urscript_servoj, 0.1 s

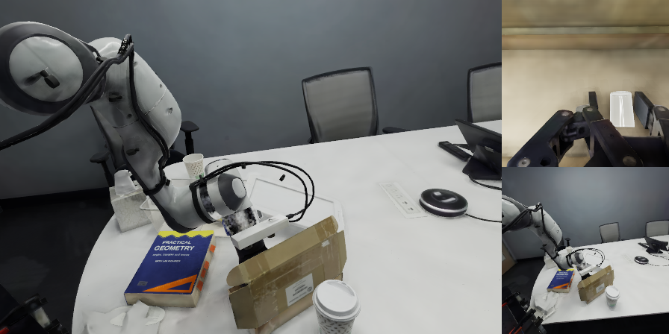R joints -9 60 -6 -94 -44 137 -40, 549 -238 23, -24 -50 -83, -90 43 -1, 43. Camera 124 -535 637, 72 52 -45, 54 -83 -10
servoj([-0.1637, 1.0557, -0.0995, -1.6433, -0.7742, 2.3979, -0.6959])
rq_move(129)

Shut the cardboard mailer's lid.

servoj([-0.1592, 0.9802, -0.0910, -1.6945, -0.7680, 2.3716, -0.7093])
rq_move(127)
